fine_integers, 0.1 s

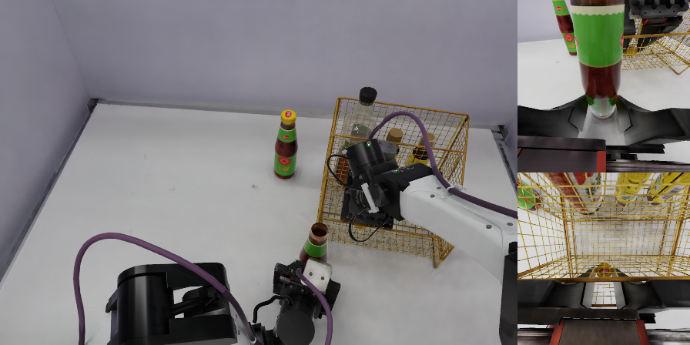R 370 -163 86, 56 -6 -83, -11 -99 1, 33. L 264 -64 44, 97 -24 -5, -24 -97 -1, 53. Camera -107 -1 777, 64 7 -77, 10 -100 0
37047,-16275,8578,29633,-1540,9138,3303,26362,-6435,4430,21491,-2744,20470,5329

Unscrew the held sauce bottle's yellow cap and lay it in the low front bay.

36901,-16165,8649,29680,-1516,9131,0,26349,-6229,4242,21610,-2876,20443,1325
